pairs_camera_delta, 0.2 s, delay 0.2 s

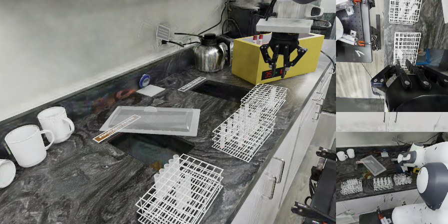R 361 -127 754, 6 88 47, -79 -24 56, 27. Camera 414, -7 -87 -49

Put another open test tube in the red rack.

position x=-1 y=+20 z=+12 rotation rx=+1.7 ry=+1.0 rz=+0.4 grip=-1
